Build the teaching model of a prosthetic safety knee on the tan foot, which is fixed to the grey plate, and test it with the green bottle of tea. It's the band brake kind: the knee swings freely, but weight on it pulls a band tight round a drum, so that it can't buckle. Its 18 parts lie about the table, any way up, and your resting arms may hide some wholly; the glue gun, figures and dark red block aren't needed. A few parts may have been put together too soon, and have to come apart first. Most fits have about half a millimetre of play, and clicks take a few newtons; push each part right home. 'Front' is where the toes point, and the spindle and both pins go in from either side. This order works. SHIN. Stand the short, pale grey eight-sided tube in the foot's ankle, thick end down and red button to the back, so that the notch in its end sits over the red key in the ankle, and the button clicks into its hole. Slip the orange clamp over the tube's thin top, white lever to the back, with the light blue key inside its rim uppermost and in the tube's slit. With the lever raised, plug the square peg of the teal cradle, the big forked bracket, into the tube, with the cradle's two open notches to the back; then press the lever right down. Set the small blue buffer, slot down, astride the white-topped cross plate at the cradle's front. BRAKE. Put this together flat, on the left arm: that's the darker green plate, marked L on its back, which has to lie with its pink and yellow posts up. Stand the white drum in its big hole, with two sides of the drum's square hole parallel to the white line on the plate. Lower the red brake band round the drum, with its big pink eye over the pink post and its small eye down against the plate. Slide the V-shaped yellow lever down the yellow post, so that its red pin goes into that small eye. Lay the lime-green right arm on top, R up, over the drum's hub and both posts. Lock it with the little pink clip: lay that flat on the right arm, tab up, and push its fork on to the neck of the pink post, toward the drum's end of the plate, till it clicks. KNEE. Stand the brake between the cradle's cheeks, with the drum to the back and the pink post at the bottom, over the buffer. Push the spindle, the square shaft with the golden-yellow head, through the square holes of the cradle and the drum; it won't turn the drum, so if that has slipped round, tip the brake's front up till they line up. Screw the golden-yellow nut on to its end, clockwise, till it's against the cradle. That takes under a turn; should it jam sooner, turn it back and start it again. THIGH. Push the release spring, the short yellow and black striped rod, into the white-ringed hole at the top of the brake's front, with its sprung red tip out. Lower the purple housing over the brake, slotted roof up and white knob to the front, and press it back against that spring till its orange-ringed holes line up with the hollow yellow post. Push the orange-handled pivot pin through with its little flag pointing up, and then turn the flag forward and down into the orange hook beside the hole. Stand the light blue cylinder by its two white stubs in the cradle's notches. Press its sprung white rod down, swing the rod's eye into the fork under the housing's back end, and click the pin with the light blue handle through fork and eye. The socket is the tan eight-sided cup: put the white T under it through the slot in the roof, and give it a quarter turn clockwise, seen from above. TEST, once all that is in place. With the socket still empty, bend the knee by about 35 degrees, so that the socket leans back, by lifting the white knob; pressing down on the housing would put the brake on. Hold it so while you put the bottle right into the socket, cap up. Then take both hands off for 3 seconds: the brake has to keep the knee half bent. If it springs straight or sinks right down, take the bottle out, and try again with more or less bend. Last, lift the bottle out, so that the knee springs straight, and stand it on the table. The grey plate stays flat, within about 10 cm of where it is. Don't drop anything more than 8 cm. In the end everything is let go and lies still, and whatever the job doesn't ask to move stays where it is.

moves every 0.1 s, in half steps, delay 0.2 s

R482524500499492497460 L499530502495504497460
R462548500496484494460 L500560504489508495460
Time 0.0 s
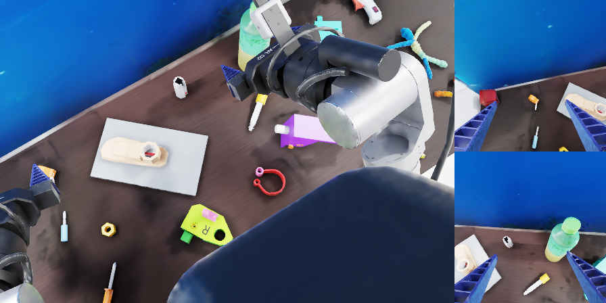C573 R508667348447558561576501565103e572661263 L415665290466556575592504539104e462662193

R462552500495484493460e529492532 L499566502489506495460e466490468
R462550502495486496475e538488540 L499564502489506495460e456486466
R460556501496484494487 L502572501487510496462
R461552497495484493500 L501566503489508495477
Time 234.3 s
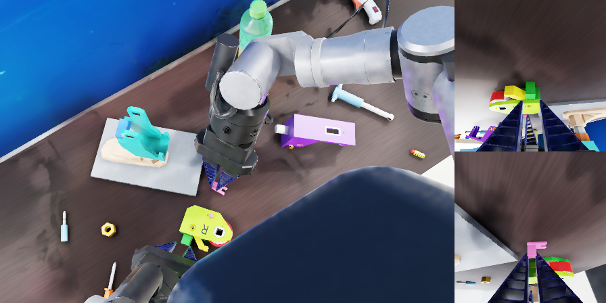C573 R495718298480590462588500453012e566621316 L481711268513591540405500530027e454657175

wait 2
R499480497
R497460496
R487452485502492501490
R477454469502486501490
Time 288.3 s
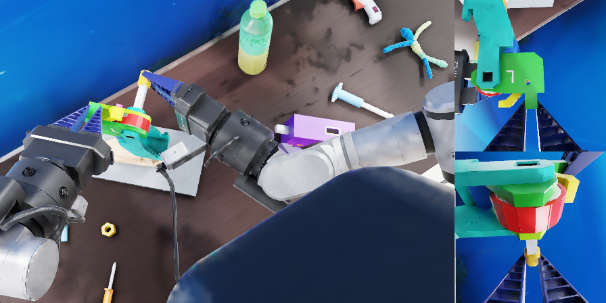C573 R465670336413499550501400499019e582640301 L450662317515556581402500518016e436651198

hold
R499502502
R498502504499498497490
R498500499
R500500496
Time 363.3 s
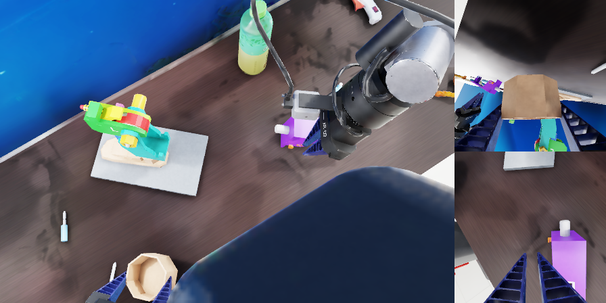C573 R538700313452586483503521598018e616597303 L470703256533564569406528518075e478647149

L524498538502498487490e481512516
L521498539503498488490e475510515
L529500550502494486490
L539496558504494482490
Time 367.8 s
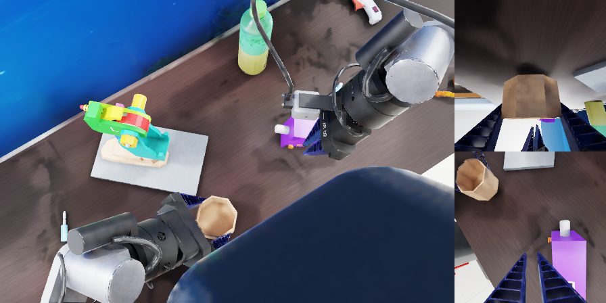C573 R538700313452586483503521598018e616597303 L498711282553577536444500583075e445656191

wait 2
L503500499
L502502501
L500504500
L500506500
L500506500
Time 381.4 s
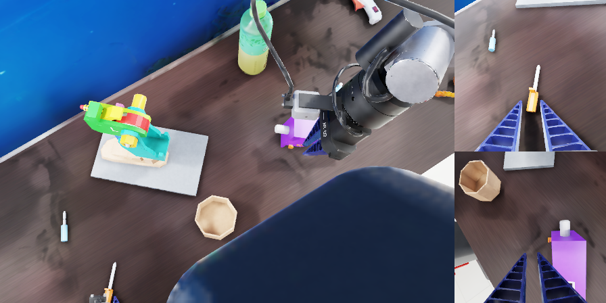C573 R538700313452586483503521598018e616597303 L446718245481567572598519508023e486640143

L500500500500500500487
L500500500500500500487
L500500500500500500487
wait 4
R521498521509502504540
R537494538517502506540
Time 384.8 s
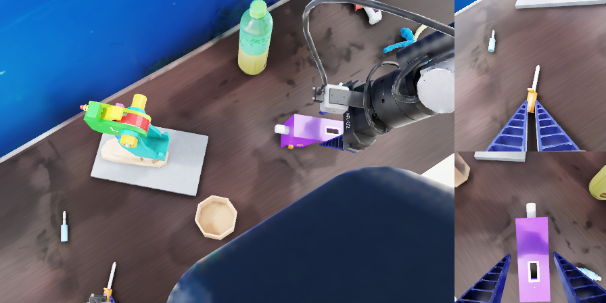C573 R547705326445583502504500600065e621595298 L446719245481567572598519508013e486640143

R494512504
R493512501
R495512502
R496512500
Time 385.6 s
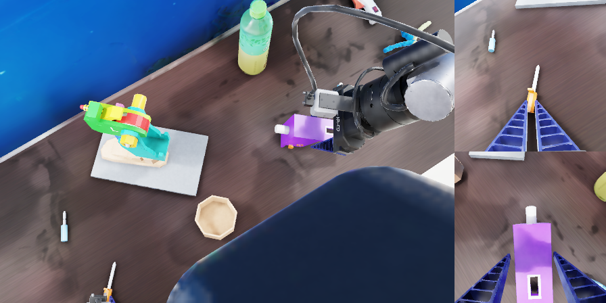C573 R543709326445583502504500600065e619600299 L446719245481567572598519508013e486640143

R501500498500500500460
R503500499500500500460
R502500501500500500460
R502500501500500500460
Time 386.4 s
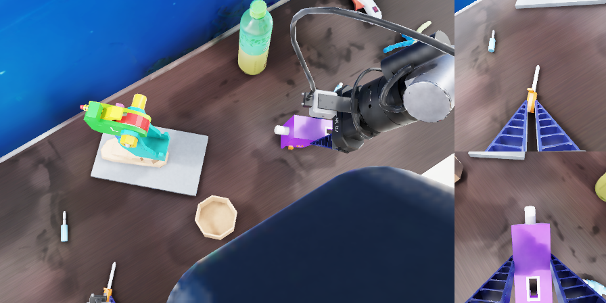C573 R543709326445583502504500600048e619601299 L446719245481567572598519508013e486640143

R497476501 L501476503
R496450500 L500450504
R472430498501502498490 L496432527
R452424493500502496490 L496428545503500499490
R432416490499500497490 L495420571506502501490e484534528
R424412492500500496490 L494418582506502501490e469546541
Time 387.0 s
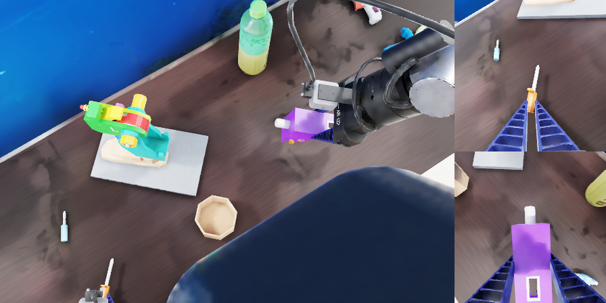C573 R541700326447585504507500600048e619593300 L446710248482568571598518508013e487640144

R419410492502500496490 L500414589506504501490
R416410491502500496490 L500414589506504501490
R417410489502500496490 L500414589509504500490
R415408493502500496490 L500414589509504500490e423548583
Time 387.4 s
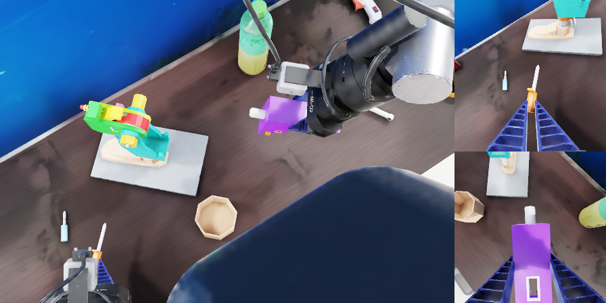C573 R528683324451587504509501600048e615590304 L445694263483566573598518507013e482649153

R418410492502500496490 L499416586506502501490e408540591
R417410493502502496490 L499416586505504503490
R429422495e428522539 L502434574505504503490
R440434496501500498490e432518532 L502452561e442506574
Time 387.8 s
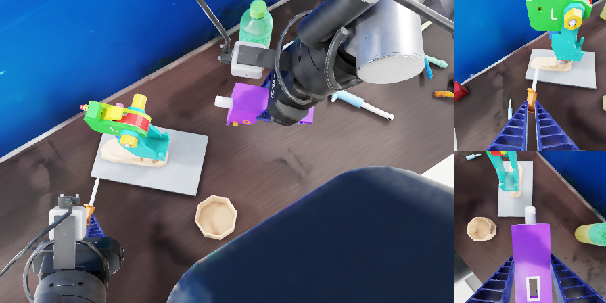C573 R512666322455589504511501599048e605594312 L445678280485564575598517506013e469658171

R447442495 L502466552503502499490e439496562
R461462497 L500478533
R458472495501502498490 L501492512
R446472492500504496490
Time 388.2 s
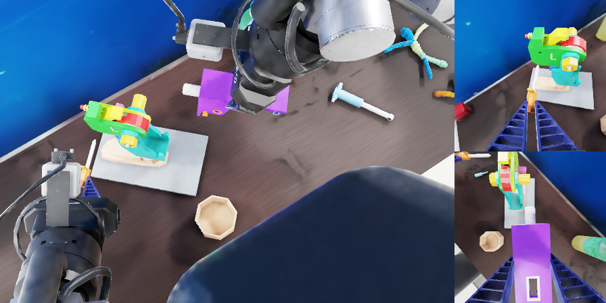C573 R501653321456590505512500599048e591596318 L445669292486562578598517505013e458660186

R433464492501502498490 Le473492496
R434476495500502496490 Le469490494
R428484492
R426486491500502496490
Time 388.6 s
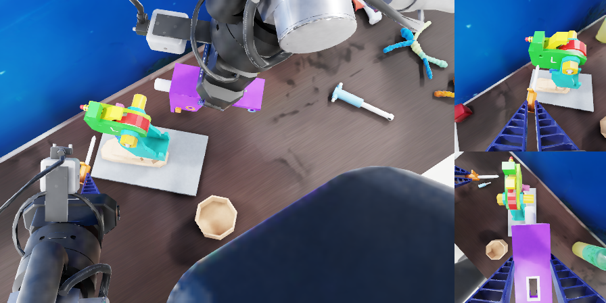C573 R490648320459591506514500599048e578596321 L445669292486562577598517505013e456660187

R455490496
R453490495
R441490494500502496490
R426484489 Le481494498
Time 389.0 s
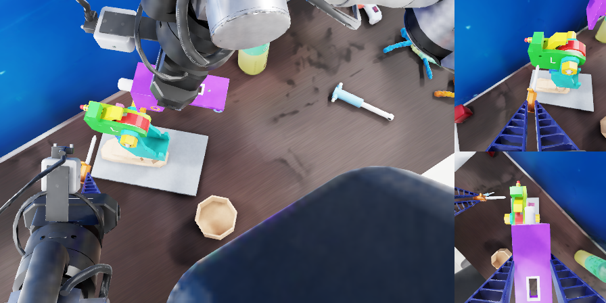C573 R479645319461592506515501599048e564595322 L445668293486562577598517504013e455659187

R455490496 Le481494498
R457492497502502496490
R449492496
R445490489502500496490
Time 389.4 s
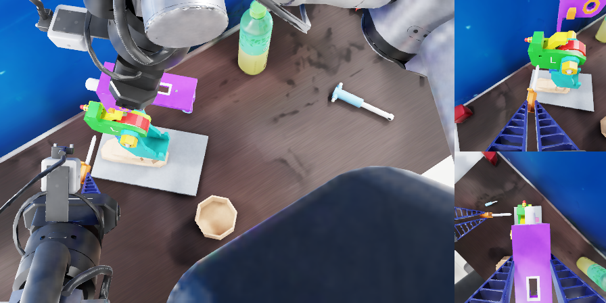C573 R467643318463593506517501599048e551593320 L445668293486562577598517504013e452659186

R460492496e456476481
R470494497e471478486
R477500498501502498490
R480508495
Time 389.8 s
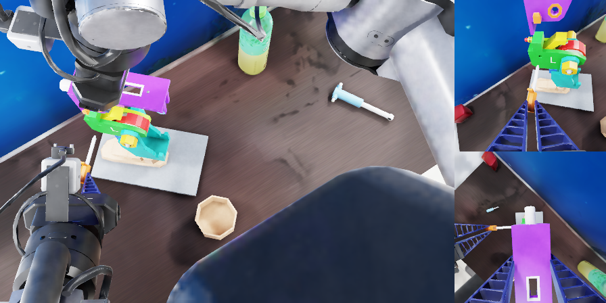C573 R459642316465593506517500598048e541590317 L445669293486562577598517504013e452659186

R480508495
R483504499
R486504498
R486504498
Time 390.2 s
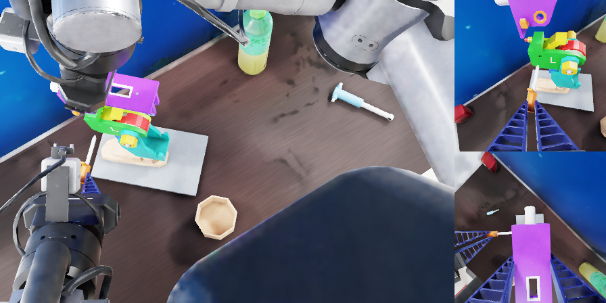C573 R454643316466594507519500598048e537589314 L445669293486562577598517504013e452658186

R486504498
R486504498
R490502497
R495500497e494488495
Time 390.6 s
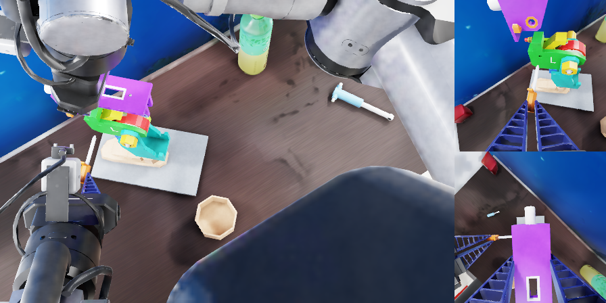C573 R452644316466594507519500598048e535589313 L445669293486562577598517504013e452658186

R496498498e497488496
hold
hold
hold
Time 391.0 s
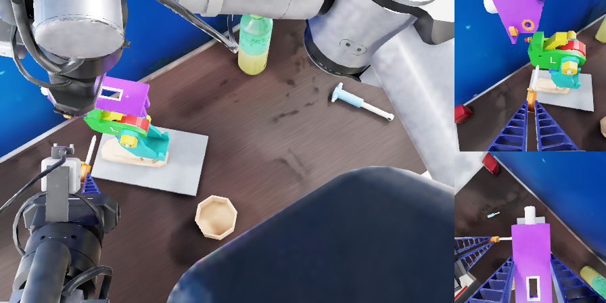C573 R451644315466594507518499598048e534588313 L445669293486562577598517504013e452658186

R497504501499500497490
R497510501
R499514497
R499514497500500500490
R498514499
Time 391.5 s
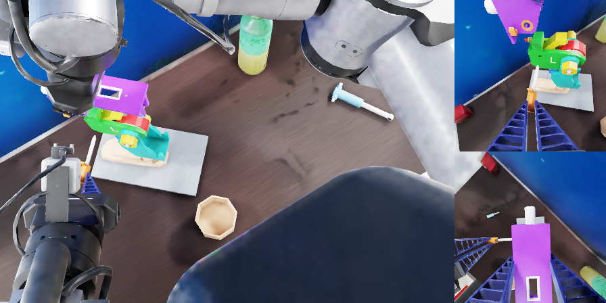C573 R451645316467594507519500598048e533588312 L445669293486562577598517504013e452658186

R501514498
R501516498
R501516498
R500510500
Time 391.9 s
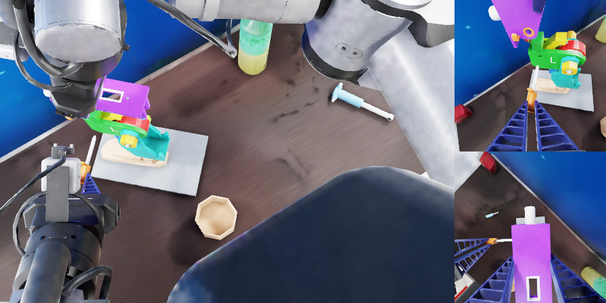C573 R451647316467594507519500598048e534589313 L445669293486562577598517504013e452658186

R498508499
R498510499
R501516498
R501514498
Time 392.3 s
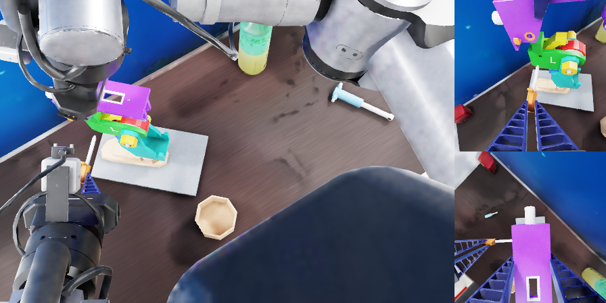C573 R451649316466594507519500598048e534591313 L445669293486562577598517504013e452658186

R501514498
R501514498
R501516498
R501510498
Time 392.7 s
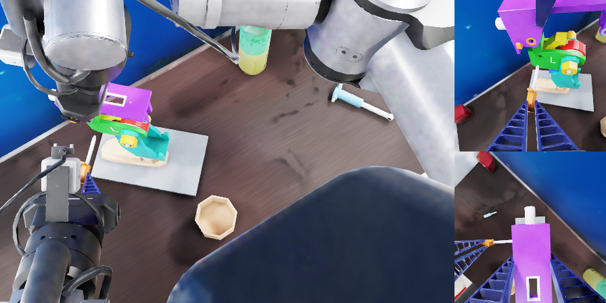C573 R451652316467594507519500598048e534592313 L445668293486562577598517504013e452658186

R500510500
R500512500
R502512501
R501508498
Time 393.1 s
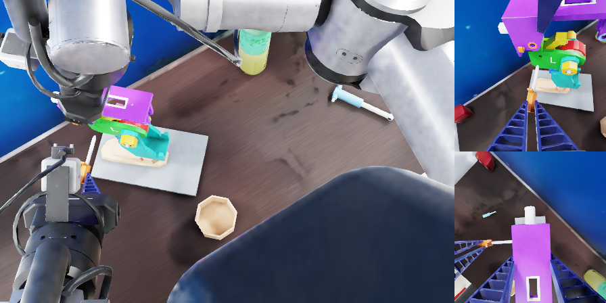C573 R451654316467594507519500598048e534593313 L445668293486562577598517504013e452658186

hold
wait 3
R501502498
R501504498
R503506499
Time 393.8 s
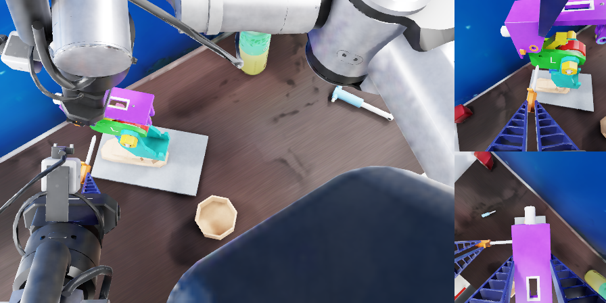C573 R451655316467594507519500598048e535594313 L445668293486562577598517504013e452658186

R502508501
R502508501
R502508501
R502508501
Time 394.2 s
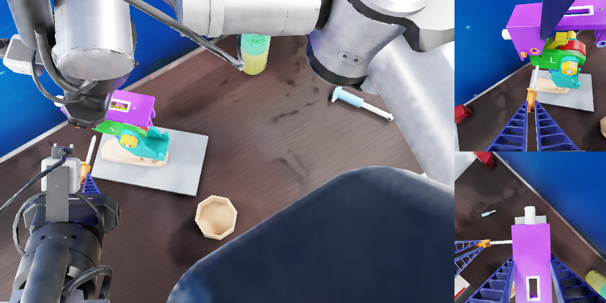C573 R451656316467594507518500598048e535594313 L445668293486562577598517504013e452658186

R502512501
R500500500
R500500500
R501500498
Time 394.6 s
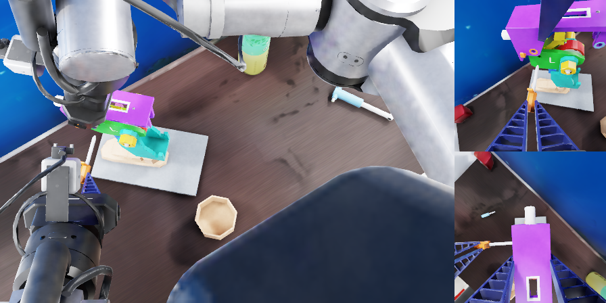C573 R451656316466594507518500598048e535595314 L445668293486562577598517504013e452658186

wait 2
R503502499
R504504497
R504508497
R503510499
R504512500
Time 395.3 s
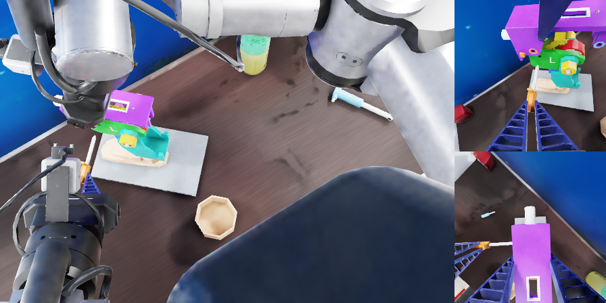C573 R451656316466594507518499598048e535594313 L445668293486562577598517504013e452658186

R500500500
R500500500500500500490
hold
hold
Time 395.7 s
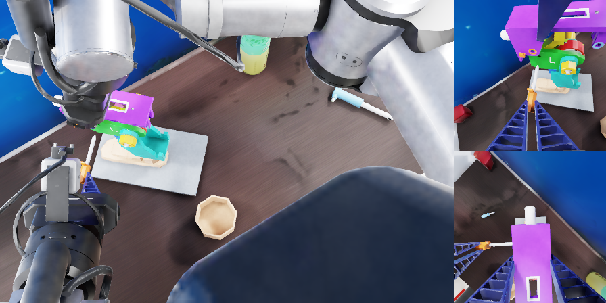C573 R450656316466594507518499598048e535594313 L445668293486562577598517504013e452658186

hold
hold
R503502504
hold
hold
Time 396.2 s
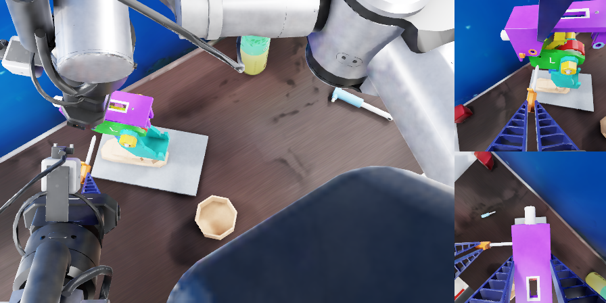C573 R450656316466594507518499598048e535594313 L445668293486562577598517504013e452658186

hold
hold
R502500501
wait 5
R500492500
R498486499
R496480498
R492476498
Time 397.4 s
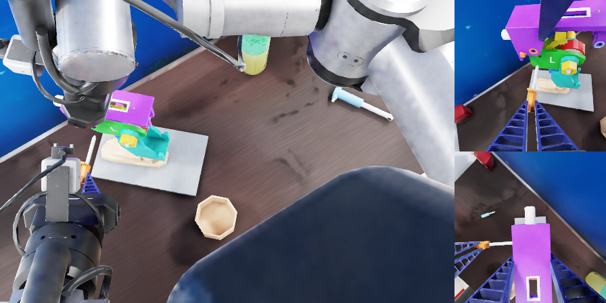C573 R451656316466594507518499598048e535594313 L445668293486562577598517504013e452658186

R494482499
R494488499
R495492497
R495492497
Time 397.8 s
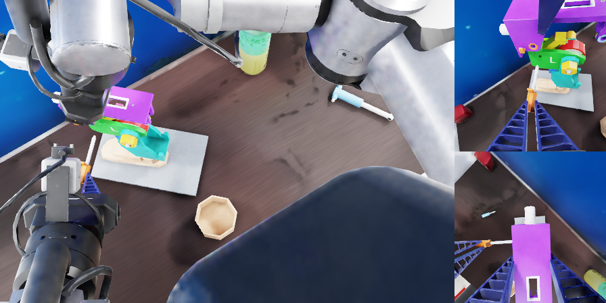C573 R451654316467594507519499598048e535593313 L445668293486562577598517504013e452658186

R495494497
R495494497
R496494498
R496496498
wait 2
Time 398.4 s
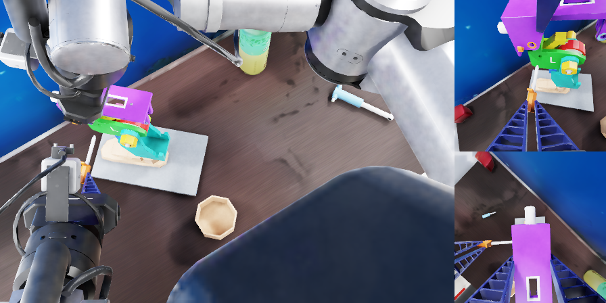C573 R451653316466594507519499598048e534593313 L445668293486562577598517504013e452658186

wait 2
R502504501
R503508499
R504510500498500499490
R505510504
R505510504
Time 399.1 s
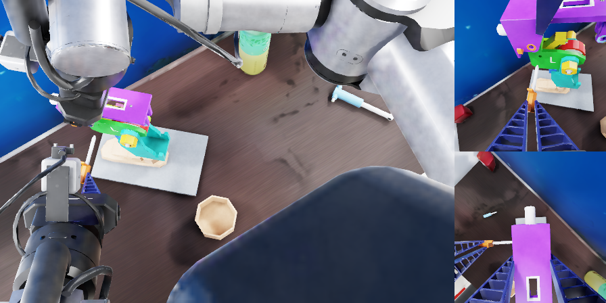C573 R451654316466594507518500598048e534593313 L445668293486562577598517504013e452658186

R503510504
R503510504
R502510505
R503510504
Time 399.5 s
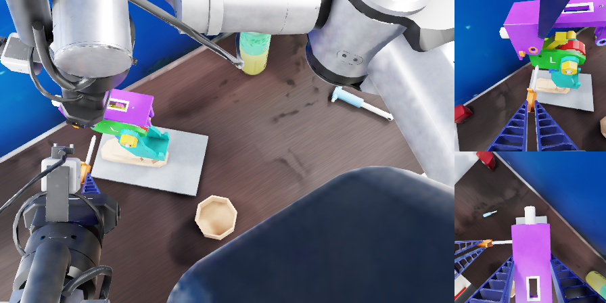C573 R451655316466594506518500598048e535594313 L445668293486562577598517504013e452658186

R503510504
R503512504
R503516504
R500500500
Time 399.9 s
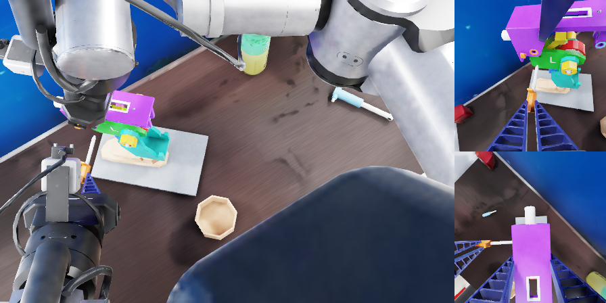C573 R451656316466594506518500598048e535594313 L445668293486562577598517504013e452658186

R500500500500500500490
hold
hold
hold
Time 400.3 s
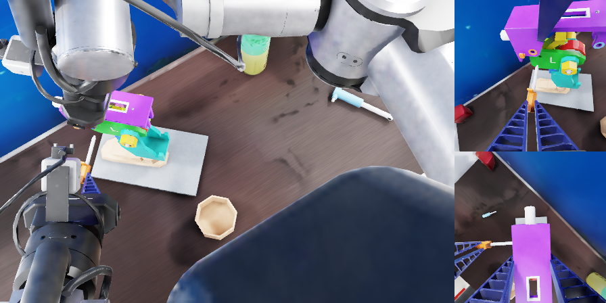C573 R451656316466594506518500598048e535595313 L446668293486562577598517504013e452658186

R501504503
R503506504
R504510502
R504512502
R500500500
R500500500500500500490
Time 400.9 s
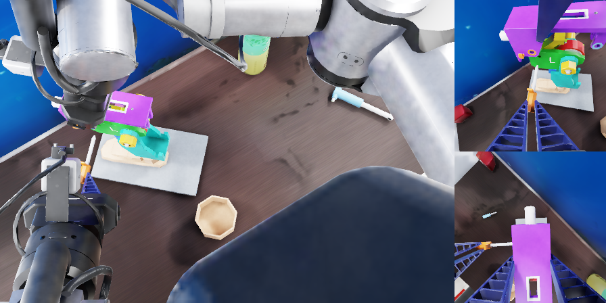C573 R450656316465593506517500598048e535595314 L446668293486562577598517504013e452658186

R500500500
hold
hold
hold
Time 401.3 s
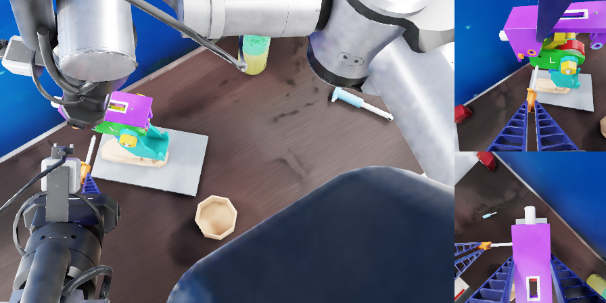C573 R450656316465593506517500598048e535595314 L446668293486562577598517504013e452658186

hold
hold
hold
hold
R502500501
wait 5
R500492500
R500484500
R500486500
R497490501
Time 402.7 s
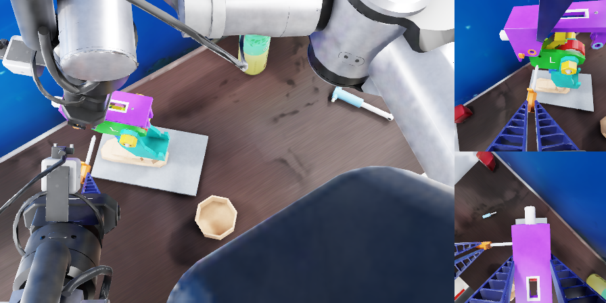C573 R450656316465593506517500599048e535595314 L446668293486562577598517504013e452658186

R498496499
R498496499
R498496499
R498496499
R498496499
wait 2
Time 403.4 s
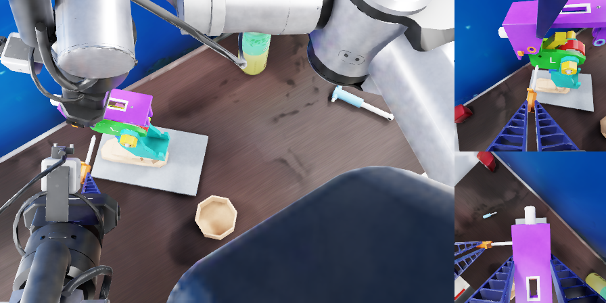C573 R450655316465593506517500598048e535594314 L446668293486562577598517504013e452658186

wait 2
R504500502499500497490
R507500503
R504500502
hold
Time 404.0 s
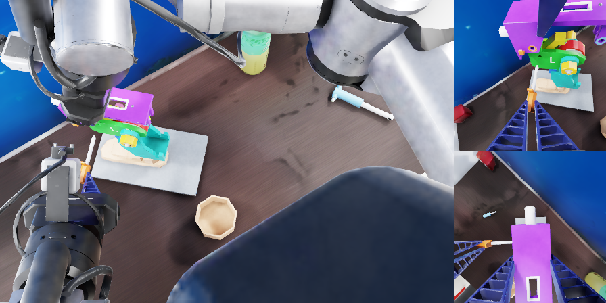C573 R451655316466594506517500598048e535594314 L446668293486562577598517504013e452658186

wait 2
R503502504499502497490
R503502504
R499504502
R500508500
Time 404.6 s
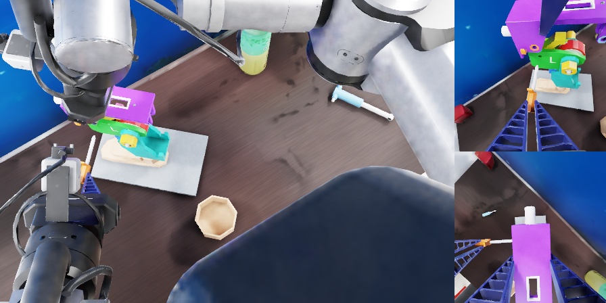C573 R451655317467594506518501598048e535594314 L446668293486562577598517504013e452658186

R500510500
R500510500
R500510500
R500510500
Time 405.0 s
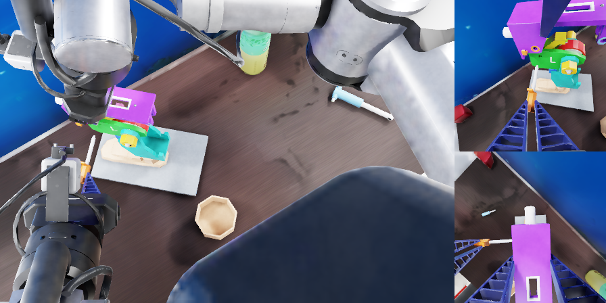C573 R452656317467594505518501598048e535594313 L446668293486562577598517504013e452658186

R499512502
R497514501
R500514500
R500514500
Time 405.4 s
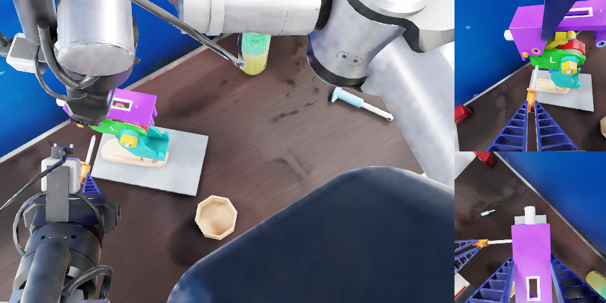C573 R452657317467594505518501598048e535595314 L446668293486562577598517504013e452658186

R500514500
R500514500
R500514500
R500512500
